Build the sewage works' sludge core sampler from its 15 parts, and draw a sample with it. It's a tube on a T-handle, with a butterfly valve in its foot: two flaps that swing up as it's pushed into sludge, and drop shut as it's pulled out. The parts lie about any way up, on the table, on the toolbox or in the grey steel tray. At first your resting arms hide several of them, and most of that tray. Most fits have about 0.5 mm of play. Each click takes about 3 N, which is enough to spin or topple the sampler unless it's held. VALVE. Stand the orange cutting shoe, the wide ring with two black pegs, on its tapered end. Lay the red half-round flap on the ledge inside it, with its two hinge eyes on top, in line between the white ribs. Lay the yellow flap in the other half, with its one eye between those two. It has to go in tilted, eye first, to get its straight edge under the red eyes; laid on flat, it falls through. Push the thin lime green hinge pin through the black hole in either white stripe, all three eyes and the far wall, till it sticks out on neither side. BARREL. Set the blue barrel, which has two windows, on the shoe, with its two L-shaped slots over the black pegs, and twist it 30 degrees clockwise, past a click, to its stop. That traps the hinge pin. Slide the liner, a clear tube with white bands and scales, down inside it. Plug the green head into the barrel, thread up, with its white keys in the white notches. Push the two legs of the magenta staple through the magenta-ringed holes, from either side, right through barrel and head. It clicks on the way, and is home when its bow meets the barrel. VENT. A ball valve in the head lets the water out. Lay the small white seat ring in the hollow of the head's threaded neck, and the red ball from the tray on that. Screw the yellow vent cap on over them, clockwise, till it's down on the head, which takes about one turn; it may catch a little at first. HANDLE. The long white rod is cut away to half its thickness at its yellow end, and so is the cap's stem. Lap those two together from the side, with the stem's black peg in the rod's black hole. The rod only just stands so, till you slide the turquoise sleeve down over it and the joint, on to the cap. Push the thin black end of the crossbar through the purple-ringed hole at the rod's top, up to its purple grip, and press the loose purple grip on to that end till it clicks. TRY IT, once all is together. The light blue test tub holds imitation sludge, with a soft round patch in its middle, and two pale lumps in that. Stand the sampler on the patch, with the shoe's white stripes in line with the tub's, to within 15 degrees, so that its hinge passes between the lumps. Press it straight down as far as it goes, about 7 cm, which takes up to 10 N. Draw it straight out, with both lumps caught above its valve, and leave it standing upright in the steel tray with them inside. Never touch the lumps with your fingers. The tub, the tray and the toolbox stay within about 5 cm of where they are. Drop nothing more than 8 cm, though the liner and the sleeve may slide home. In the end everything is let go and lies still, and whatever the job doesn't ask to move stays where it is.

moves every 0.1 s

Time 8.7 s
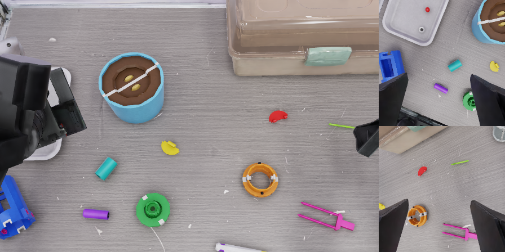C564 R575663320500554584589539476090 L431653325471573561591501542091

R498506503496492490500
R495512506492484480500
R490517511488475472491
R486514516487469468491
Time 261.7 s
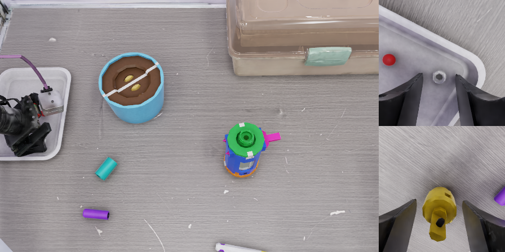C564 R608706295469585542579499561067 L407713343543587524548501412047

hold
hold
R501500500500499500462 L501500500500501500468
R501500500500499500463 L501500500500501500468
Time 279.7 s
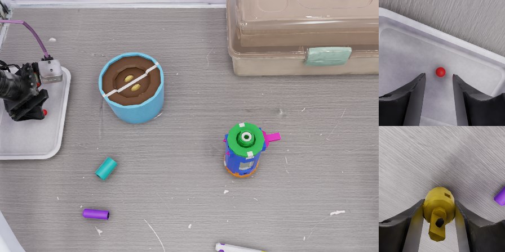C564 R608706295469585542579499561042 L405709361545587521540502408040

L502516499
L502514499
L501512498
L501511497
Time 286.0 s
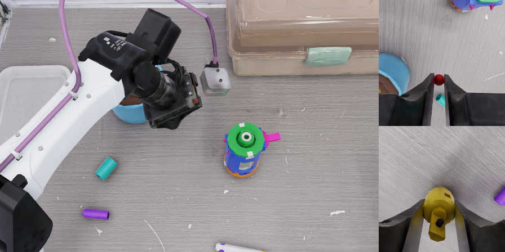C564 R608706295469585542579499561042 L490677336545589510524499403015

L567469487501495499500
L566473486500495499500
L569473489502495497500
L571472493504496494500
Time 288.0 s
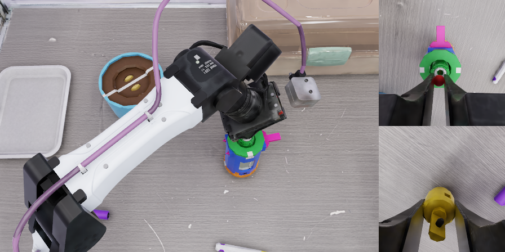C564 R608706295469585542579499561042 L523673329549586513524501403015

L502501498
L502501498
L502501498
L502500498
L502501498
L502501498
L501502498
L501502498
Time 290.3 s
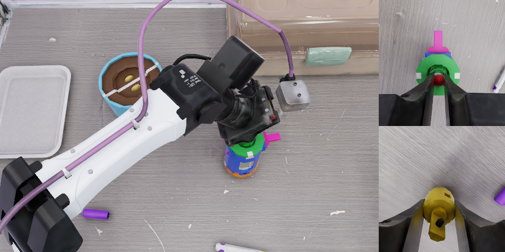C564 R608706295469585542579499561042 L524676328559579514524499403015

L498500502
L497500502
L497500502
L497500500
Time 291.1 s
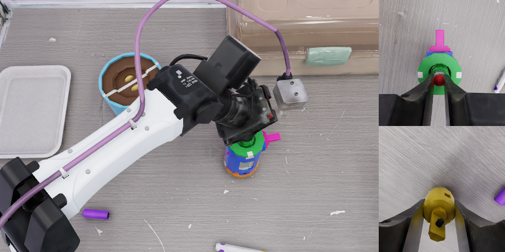C564 R608706295469585542579499561042 L523676329560579514524499403015

hold
L500500500500500500509
L500500500500500500509
L500500500500500500507
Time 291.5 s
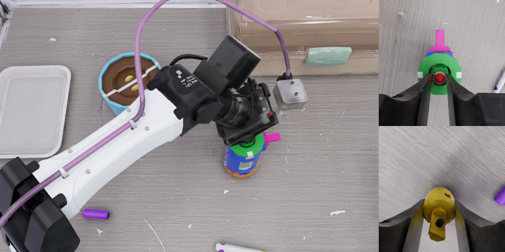C564 R608706295469585542579499561042 L523676329560579514524499403023

hold
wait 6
R494487494496502502490 L497493497499500502500
R488475489492505504490 L494487493497500503500
R473463496487504501490 L498475496498500501500
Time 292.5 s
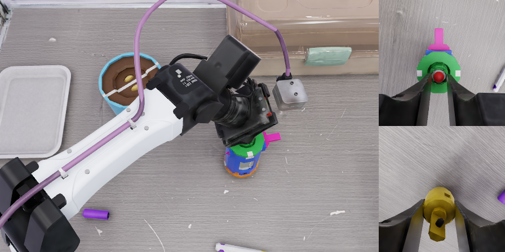C564 R606704294468586540580502560042 L522674328559579514524499403023

R461455505485503497490 L505464501500501497500
R446456513485499493490 L508467505502501489519
R441460514485500492490 L507479505501501484519
R441464515488504490490 L500492503499501482533
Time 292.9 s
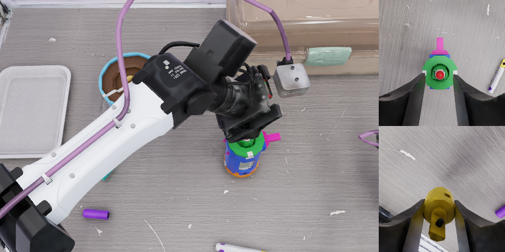C564 R587690301469591527572505569042 L524666329567573515524498403044

R443464519492507489490 L498490504500501478521
R443464521496512489490 L501480505503503471533
R443465524498515490490 L503471505506505465520
R442465526502521492490 L496465503511510458523
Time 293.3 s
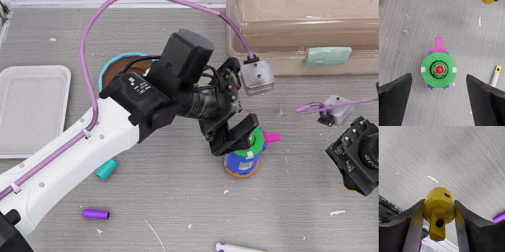C564 R565679309476594523571501571042 L519665329582556514523490403081

R442465528505524494490 L489460501515514453511
R441465529508529497490 L477476499519518455507
R441464530509531499490 L471490499523520459500
R439463532511534503490 L478522500522518470500
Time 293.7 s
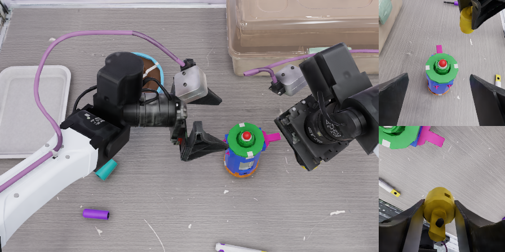C564 R543668317481593531581497558042 L509664330598519510512493401089

R437462534513536506490 L485548501519514480500
R436467535514534510490 L492570501515512487500
R435472537515531512490 L493581502511510491500
R460497526511521507490 L497579503507507493500
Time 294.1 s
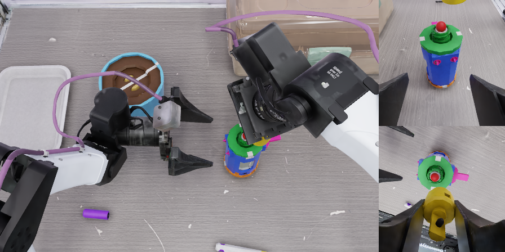C564 R521660325482588543593500537042 L505687329600506501501499400089

R483517517507512502490 L501575505505505495500
R500518511505507500490 L514556501501503497500
R504509511506505499490 L526538498499502499500
R501494514508505502490 L524514501
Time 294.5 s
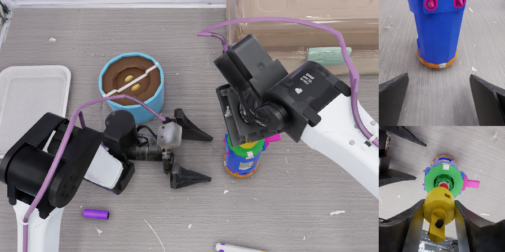C564 R518667325485589543594500533042 L507705328600504497497496400089

R502494513507505501490 L520503505
R502493512507504501490 L510505507
R502493512507504501490 L505509509499497501500
R502493510506503501490 L505509509498497501500
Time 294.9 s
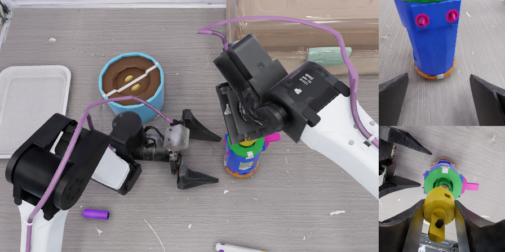C564 R518667327485588546595499531042 L510703327600503495495499400089

R503494507505503501490 L504510509498497501500
R503494504503502501490 L503510507498497501500
R502495502 L502510502497498501500
R501496501 L501505500
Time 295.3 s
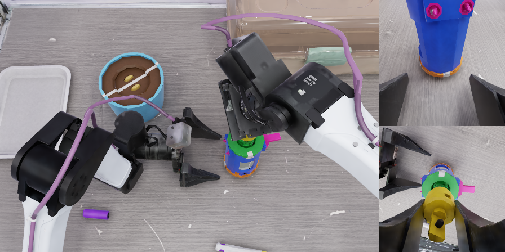C564 R518665328486586549596499529042 L510706329600504498498497400089

hold
L502498499
L502499499
L502498499
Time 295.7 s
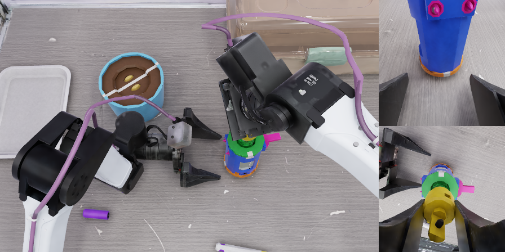C564 R518665328486586549596499529042 L511706329600504499499497400089

L501499499
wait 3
R498502501501500500490
R498504501
R498507501
R498509501
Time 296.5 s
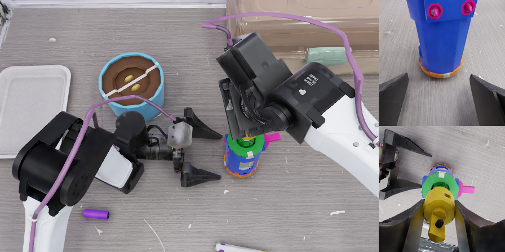C564 R518665328486585550596499529042 L511706329600504498499497400089

R499512500
R500515499
R501514498
R500511498
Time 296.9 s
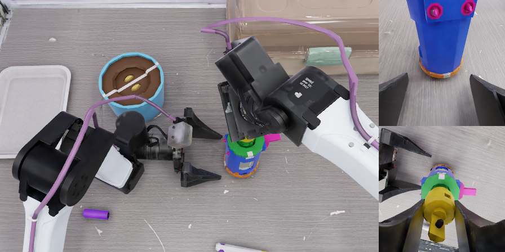C564 R518668328486586549596499529042 L511706329600504498499497400089

R500508499
R500507499
R500508499
R500510499
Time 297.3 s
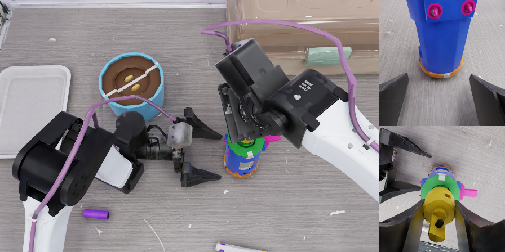C564 R518669329486586550596499529042 L511706329600504498499497400089

R500512499500500500490
R500513499499500500490
R501516499
R502519499497500499490
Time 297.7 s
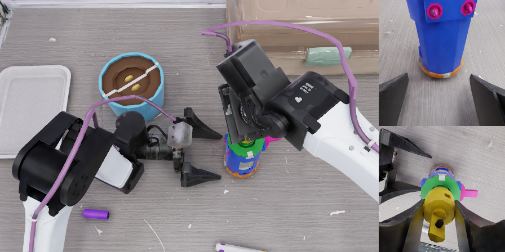C564 R518669329485585551596499529042 L511706329600504498499497400089

R502519498497500499490
R501519498497499499490
R500519498497499498490
R500519498496499498490
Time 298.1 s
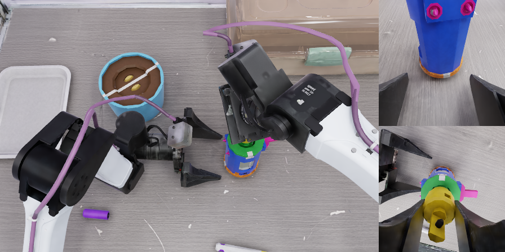C564 R518669328485584551596500529042 L511706329600504498498497400089

R500519498496499498490
R500519498496499498490
R500519497496499498490
R500518497496499498490
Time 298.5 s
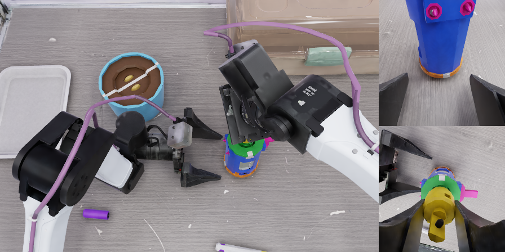C564 R518669328484584552596500529042 L511706329600504498498497400089

R500518498496499498490
R500518498496499498490
R500518498495499497490
R500519497495499497490
R500518497495499497490
R501515496495499497490
R503512494494499496490
R503508494493499496490
R503504495493499496490
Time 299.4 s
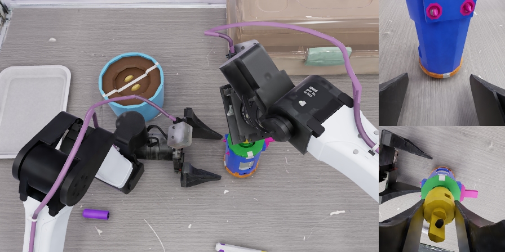C564 R518669328484584551596501529042 L511706329600504498498497400089

R502500496494499496490
R500495498496499497490
R501495497497499498490
R501495498
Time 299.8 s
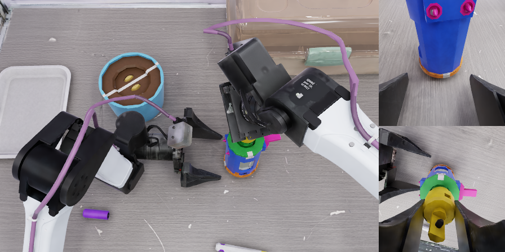C564 R519669329486586549596500528042 L511706329600504498498497400089

R501496498
R499496498
R499495498
R498495499
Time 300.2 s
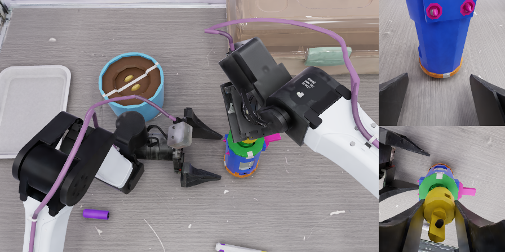C564 R519669328486586548596500528042 L511706329600504498498497400089

R498496499
R499499499
R500501498
R500502498
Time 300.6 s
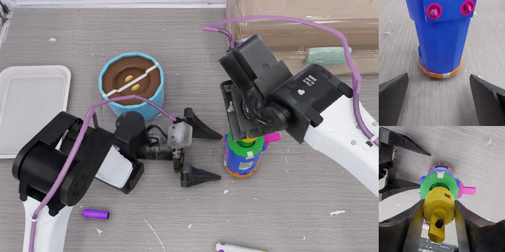C564 R519668328486587548596500529042 L511706329600504498498497400089

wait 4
R498502500
R497503499
R497503499
R498503499
R498503499
R498503500
R498503500
R498503500
R498503500
R498503500
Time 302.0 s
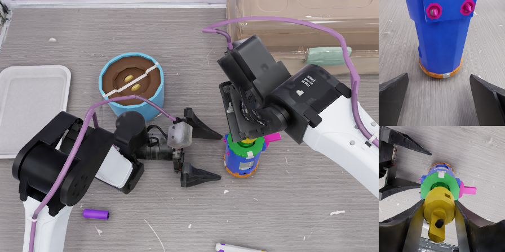C564 R518668328485587548596500530042 L511706329600504498498497400089

R499503500
R500503500
hold
hold
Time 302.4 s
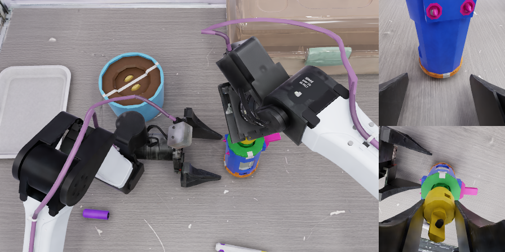C564 R518669328485587548595500530042 L511706329600504498498497400089

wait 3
R500501501
R500502501
R500503500
R500503500
R500503501
R500502501
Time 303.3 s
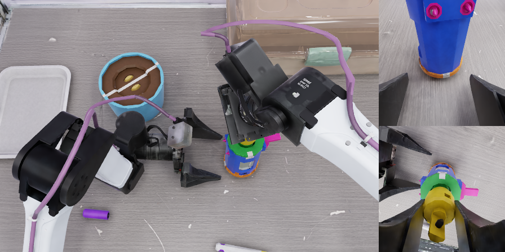C564 R518670328486587547595499530042 L511706329600504498498497400089

R500503501
R500504501
R500505501
R499504501
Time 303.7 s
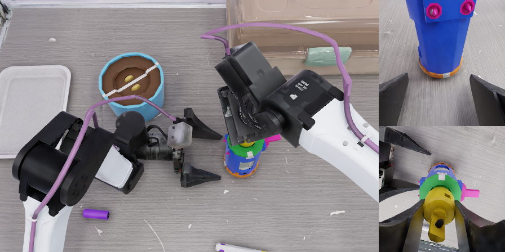C564 R518672328486587547595499530042 L511706329600504498498497400089

R499504501
R500504501
R501505500
R501502500
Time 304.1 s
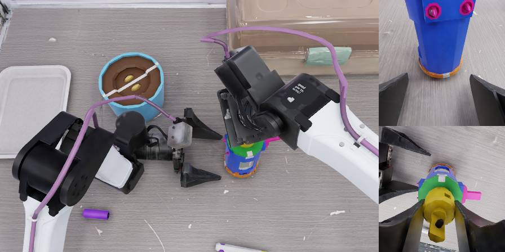C564 R518674328486587547595499530042 L511706329600504498498497400089

hold
R503500497
R503500497
R503500497
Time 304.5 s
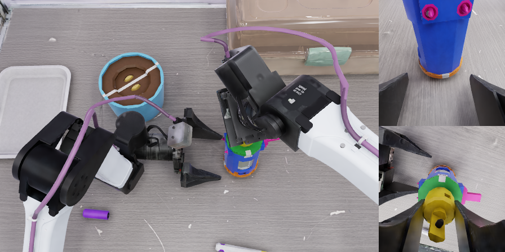C564 R518674329485586548596500530042 L511706329600504498498497400089

R502500498
R502500498
R502500498
R502500498
R502500498
R501500499
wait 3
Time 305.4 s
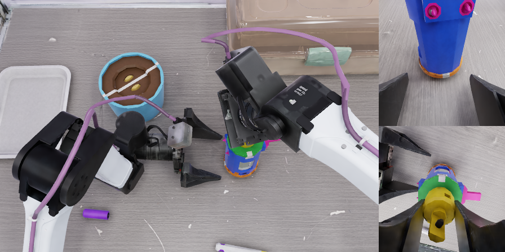C564 R518674328486587548595500530042 L511706329600504498498497400089

R500499500500500500527
R500499500500500500527
R500499500500500500523
hold
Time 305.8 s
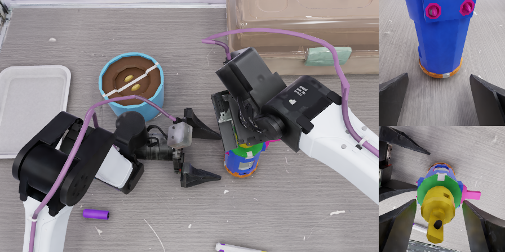C564 R519675328486587547595499530068 L511706329600504498498497400089

R499499502
R499498502
R499499502
R499499502
R499499501
R499499502
R499499501
R498500497498484498500 L509503501
R497501493495468496500 L518506502
R498502491492451494500 L527509501
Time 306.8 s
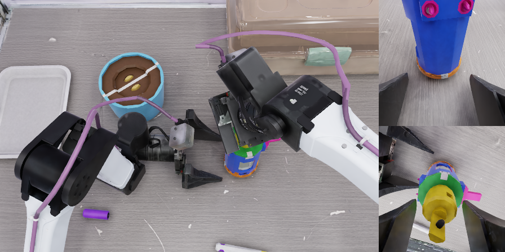C564 R518675326481588543591498542068 L513707328600504497497496400089

R500502490491440493500 L533509503500500500500
R501501492490436492500 L531504504501500499500
R502501491491434491500 L526500506
R502501490492433489500 L517498507
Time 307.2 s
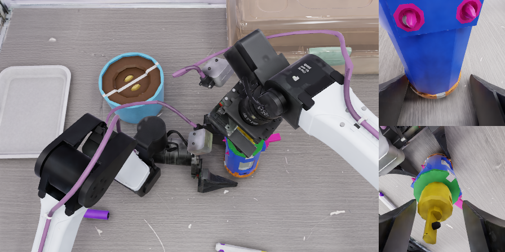C564 R521675327471593523556497583068 L521710326600504494495497400089

R502501488492433489500 L510498507
R503501489494433488500 L506497507
R503501491495434488500 L505498507
R503501491497433487500 L505498506
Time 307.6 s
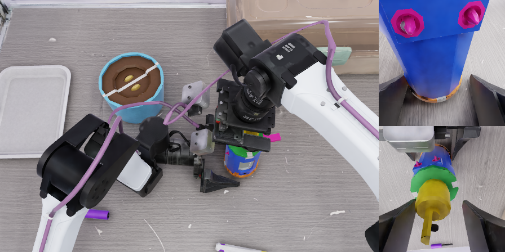C564 R522675328475597504500496600068 L521710327600504495495497400089

R500501491498433487500 L505498506
R499501491500435488500 L505498505
R500501493502437488500 L503498503
R502501492501451490500 L502500501
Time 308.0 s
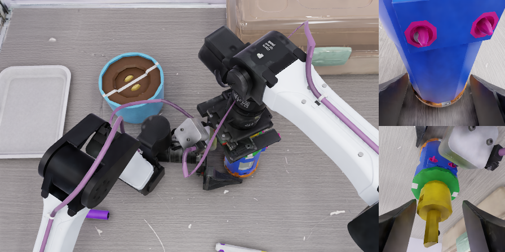C564 R521675328486599495445496584068 L523709328600504496497497400089

R501501493501464492500
R501501493499477495500 L500500500500501500475
R502502494498486496500 L500500500500501500475
R503502493497491496500 L500500500500501500482
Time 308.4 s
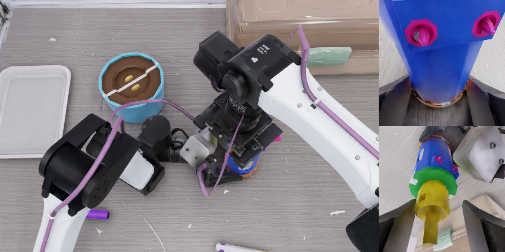C564 R520675329489599495429496570068 L523709328600504497497497400076

R504502492497494496500 L500500500500501500489
R504502492497496496500 L500500500500501500489
R503502492497496497500 L499500500500501500489
R503502492497497497500
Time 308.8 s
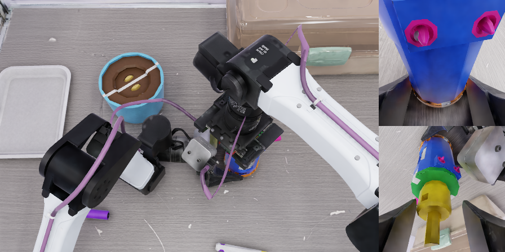C564 R521675328491599495426497568068 L523709328600504496496497400076

R502502494497498498500
R501502496
R501501499
R499501500
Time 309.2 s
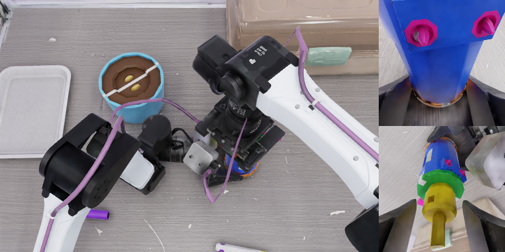C564 R521675327493599492425500567068 L523709328600504496496497400076

hold
R498500502
R498499502
R498498501
R498498501
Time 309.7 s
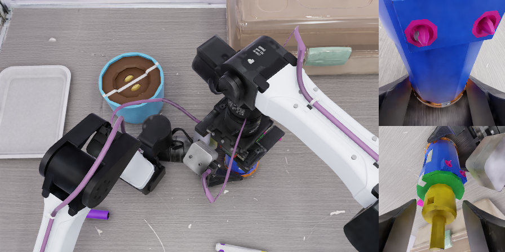C564 R521675327494599492425501566068 L523709328600504496496497400076

R499499501
hold
hold
R499499500500501501462
R499499501501501501462
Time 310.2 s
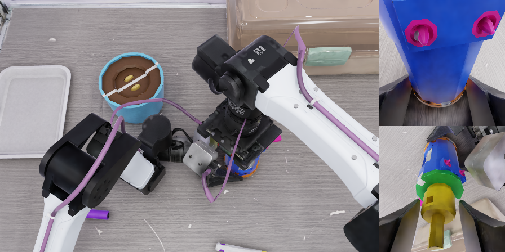C564 R521675327493599492425501567050 L523709328600504495495497400076

R499499500501500501473
R499499500500500501488
R500500500500500500488
R500500500500500500488
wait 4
R499501500
R498503501501500501490
R499504501
R500505500500500501490
R500505500
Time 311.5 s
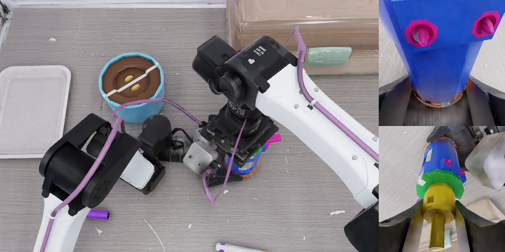C564 R521675327493599492425500567042 L523709328600504495495497400076

R500505500
R500505500500513500490
R501505499499527500490
R501505500499537500490
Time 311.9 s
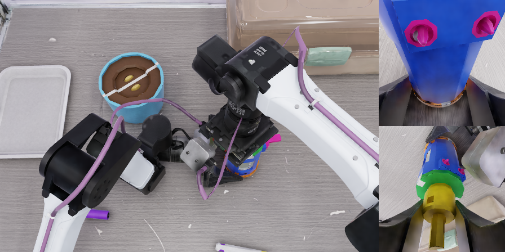C564 R521675327492599493433500574042 L523709328600504495495497400076

R500505500499541500490
R500506500499542500490
R500506501499542499490
R500505502499543499490
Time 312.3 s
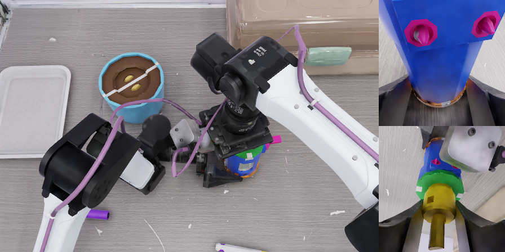C564 R521675326489599497464499593042 L523709327600504494494497400076

R500505503499543499490
R501505503499543499490
R500505503499543499490
R500505503498543499490
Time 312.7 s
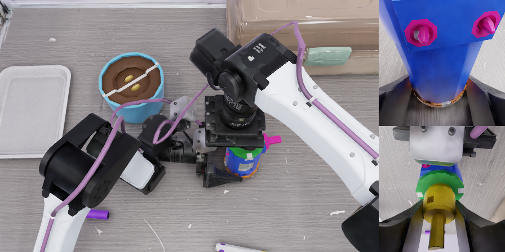C564 R520676325488599502501499600042 L523709327600503494494497400076

R501505504498543499490
R501506504499543499490
R501506503499542498490
R501506504499542498490
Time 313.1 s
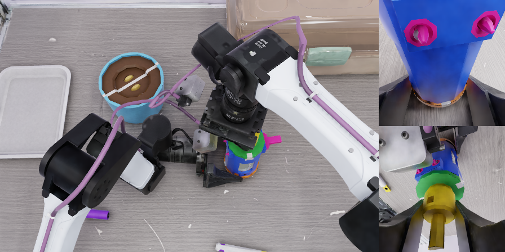C564 R520676325489599505538499593042 L523709327600503494494497400076

R501506504499543498490
R501506504499543498490
R501506504499543498490
R501506504499543498490
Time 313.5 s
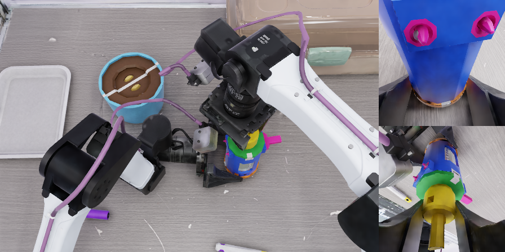C564 R519676326491599509569500572042 L523709327600503494494497400076

R501506504499543498490
R501506504499543498490
R502506504499543498490
R502506504499543498490
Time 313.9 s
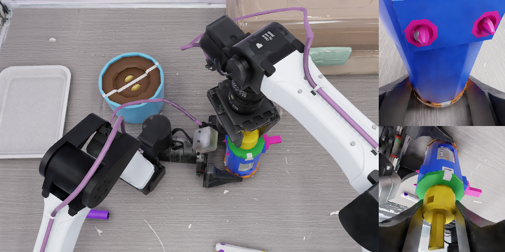C564 R519676326494599510591501541042 L523709327600503494494497400076

R502506504499543498490
R502506504499542498490
R502506504500542498490
R503506503500542497490
